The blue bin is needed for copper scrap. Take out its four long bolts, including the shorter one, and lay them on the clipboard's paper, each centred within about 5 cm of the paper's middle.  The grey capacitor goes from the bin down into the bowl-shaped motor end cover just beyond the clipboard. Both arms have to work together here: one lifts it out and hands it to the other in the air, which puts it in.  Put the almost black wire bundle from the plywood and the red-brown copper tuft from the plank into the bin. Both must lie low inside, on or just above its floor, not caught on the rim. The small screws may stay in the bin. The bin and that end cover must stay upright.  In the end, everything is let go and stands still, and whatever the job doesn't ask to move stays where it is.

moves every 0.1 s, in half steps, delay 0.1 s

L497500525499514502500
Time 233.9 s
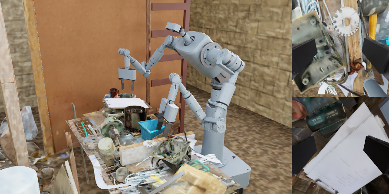C519 R462677796500600500591500458088e502655847 L523676597476597491468501595087e593669611

L491498552501528503500
L487496587503546503500e507498488
L485494612502562505500e504500489
L488496615500566506500
L486498620502566507500
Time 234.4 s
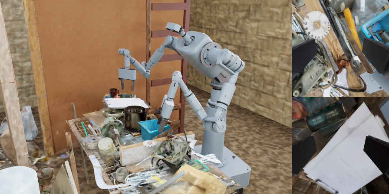C519 R462677796500600500591500458088e502655847 L520675620471596506513498599087e593669612

L484500624502566507500
L485500629502568507500
L485502627502568505500
L483504626502566505500e465496536
L488512598502556507500e478500530
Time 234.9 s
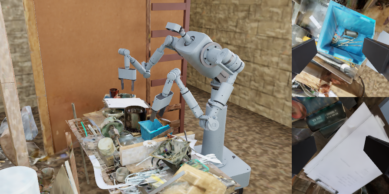C519 R462677796500600500591500458088e502655847 L516676651474594524565498576087e589669617

L492520574500544504500
L497536544499522502500
L499544521500506500500
L504528508
L503506503
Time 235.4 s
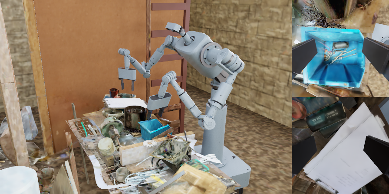C519 R462677796500600500591500458088e502655847 L514683666479592532582499557087e589670621

hold
hold
L499530504501500503493
L498562506503498503493
L502600505504496501500
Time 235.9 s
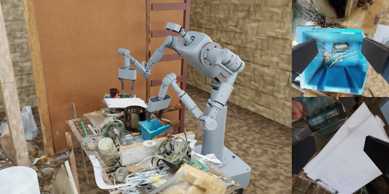C519 R462677796500600500591500458088e502655847 L513687666477592533582500557083e593671620

L502626505502496501500
L508604501
L508570501
L504546501
L504534501
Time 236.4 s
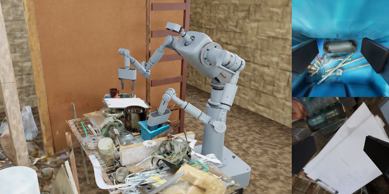C519 R462677796500600500591500458088e502655847 L513712667476591533581500559082e608676619

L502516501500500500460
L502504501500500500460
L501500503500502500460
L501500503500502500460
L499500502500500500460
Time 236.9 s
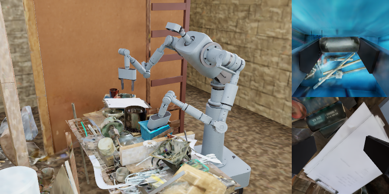C519 R462677796500600500591500458088e501655847 L513714666476591534580499559066e609676619

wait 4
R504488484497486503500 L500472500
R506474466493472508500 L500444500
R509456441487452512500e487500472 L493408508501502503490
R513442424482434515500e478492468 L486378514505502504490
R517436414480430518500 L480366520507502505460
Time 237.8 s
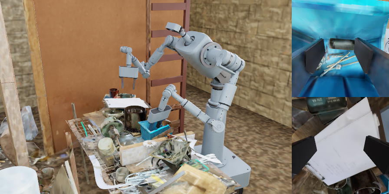C519 R464668784494599489600505493088e499654844 L513697668477591535581499558035e601674620

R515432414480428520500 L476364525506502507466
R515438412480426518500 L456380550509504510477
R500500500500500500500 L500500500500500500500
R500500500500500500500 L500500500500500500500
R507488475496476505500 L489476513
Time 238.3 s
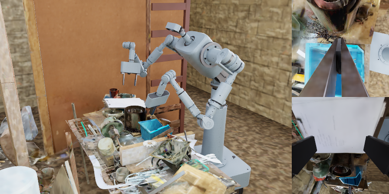C519 R467659771491596475594517531088e494651840 L510679672475589538582498557000e587670624

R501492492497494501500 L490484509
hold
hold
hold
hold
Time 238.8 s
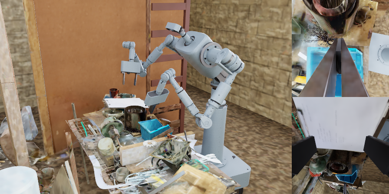C519 R467657769491596473592518534088e493650840 L508676675474588540583499556000e586670624

L515514488496504499540
L528528476492508497540
L531534473491510495540
L533532474491510495540
L518518485496504499532
L503504497500500500512
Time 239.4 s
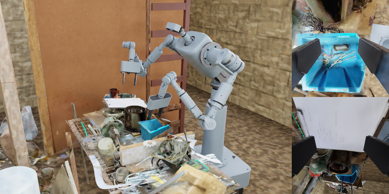C519 R467657769491596473592518534088e493650840 L515683668479591535586500552081e590671620

hold
hold
hold
L500532500
L499562502
L504600501501502498500
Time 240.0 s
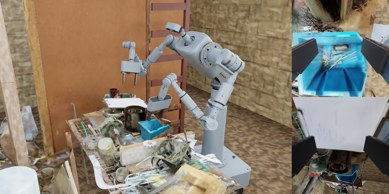C519 R467657769491596473592518534088e493650840 L514689669478591536586500551083e595672619

L504626501
L510602497
L507570498
L503548499
L502532501
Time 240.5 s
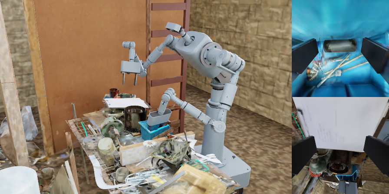C519 R467657769491596473592518534088e493650840 L514712668479591536586500551083e607675618

L502516501498500499460
L502504501499500497460
L500500500500500500460
L498500499500500500460
L500500500500500500460
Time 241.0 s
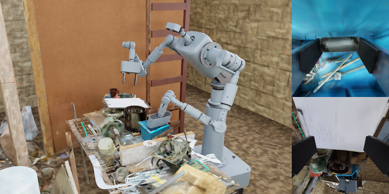C519 R467657769491596473592518534088e493650840 L515714668480591536586500550066e607675618

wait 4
R504494482496486505500 L501476498
R506486466493472508500 L501452498
R512478445488452510500 L501418498
R516472427484436515500 L500392496
R516474427483432517500 L490380503503500503490
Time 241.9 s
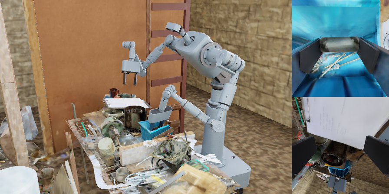C519 R469654760493593464577528557088e492649839 L516702668481592535586499550066e602674619

R516476427481430517500e485484499 L486374510505500504490
R511482440484444513500e485486499 L474382525506500507490
R510488457490458511500 L465390536508500507490
R513488441487452512489 L447418562514502509490
R516488421484444513489 L428444586519502513490e451484559
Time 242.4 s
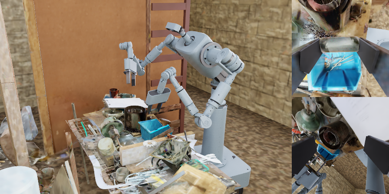C519 R473648741507585449525549584081e488646834 L508669676476587542586500550066e581668626

R519494413484436515483 L425468594517500511490e465488562
R522502410481428517485 L425482598518500509490
R519508426482434515485 L429486593516502508490
R517512442484442513488 L431488590514502507490
R517526447493468508494 L447490568511500506490
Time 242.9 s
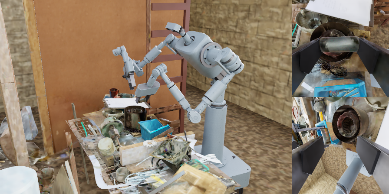C519 R477649720528579446465561571056e486645822 L488664702469577556587499550066e573664638

R520536446497490501500 L466492545507500505490
R523544455 L483496524
R523552461 L496500505e495496485
R519546471 Le495498479
R517536476
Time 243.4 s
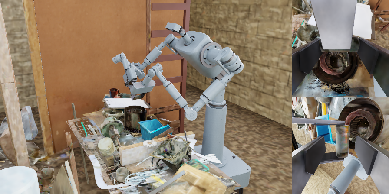C519 R482659709531578446462562568054e489648816 L483663708467574559587499549066e570663641

R509520488500500500460
R503504497500500500460
R500500500502500501465
R500500500500500500475
R500500500500500500475
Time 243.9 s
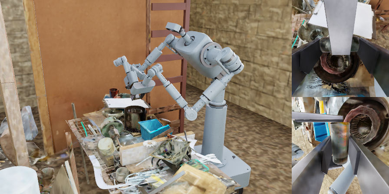C519 R484664707530579447461561569026e491650814 L483663707467574558587499550066e570663640

R500500500500500500475
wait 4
L500500500500500500523
L500500500500500500523
L500500500500500500516
hold
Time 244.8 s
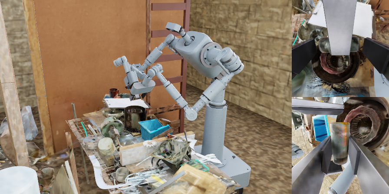C519 R484664707530579447461561569026e491650815 L483663707467574558587499550088e570662640

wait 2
L510482484
L518464468
R486482514 L519468465501492498500
R475466527 L522480463502484494500
R460484522519502511490 L525494467504462484481
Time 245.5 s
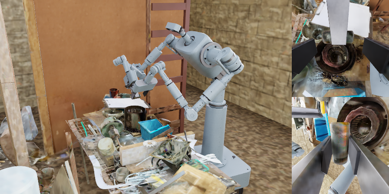C519 R481660709531578446461562568026e488646812 L488657701466574557584497554088e570663640

R453506512538504525490 L527506467505442474481
R438524501550504533490 L533514467508434473476
R425542496560504539490 L537522464507428470480e530518528
R426544492562502540490 L538526465507428469476e521512518
R424542491560504539490 L537526463507426469481
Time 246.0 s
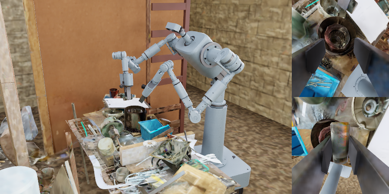C519 R464669711501600491454509588026e480628795 L496661689457583536529475593041e577667646

R426542492560504539490 L536524466507430470478
R432544494561504537490 L534522470508436473482e502500511
R448540498548502531490 L535522468507442475492e497500490
R463536503535500521490 L535522464504448478500
R473542509516502510490 L541528458505438474500
